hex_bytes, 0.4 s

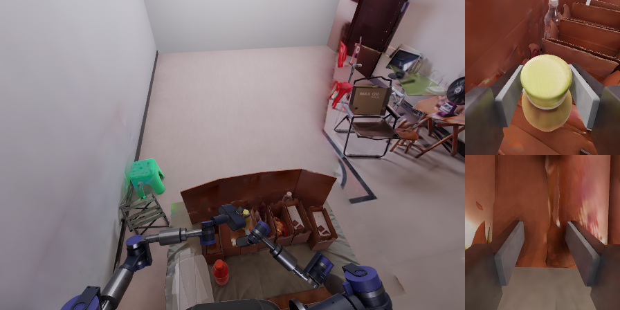R 69 1309 506, -3 94 35, 98 -4 19, 37. L 58 1148 605, 65 58 49, 59 1 -80, 37. Camera 1464, -1 73 69, 100 2 0

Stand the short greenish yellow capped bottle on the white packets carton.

8008008008008008009A47D97FE81D800800800FFF
